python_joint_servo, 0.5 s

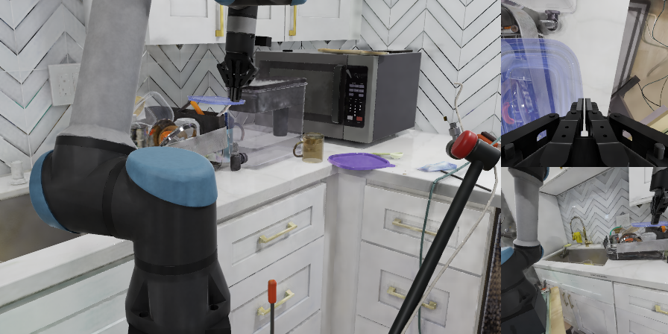R joints -209 -66 76 -95 -86 16, 628 -178 247, -4 10 -99, -71 -70 -4, 2. Camera -628 5 410, 95 -17 -27, -17 -98 0
arm.servo_j([-3.653, -1.158, 1.334, -1.659, -1.499, 0.277])
arm.gripper.move(0.002)

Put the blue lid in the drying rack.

arm.servo_j([-3.464, -1.077, 1.319, -1.738, -1.483, 0.467])
arm.gripper.move(0.000)
